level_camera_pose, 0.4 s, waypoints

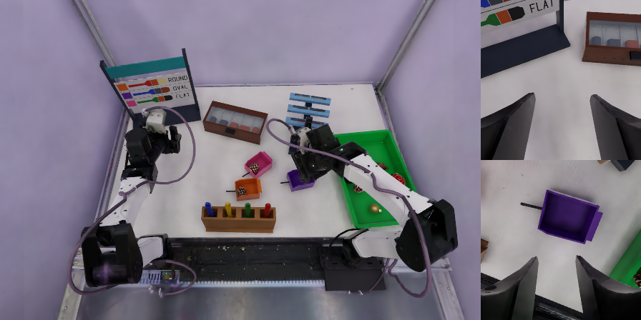R 200 840 409, -24 89 39, 87 2 49, 42. L -263 779 536, 19 30 93, 98 0 -20, 64. Camera 973, -2 88 48, 100 3 0
R550710352476589539587502549042 L434695384519530593598500480064

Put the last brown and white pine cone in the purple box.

R573713347492585552600510499043
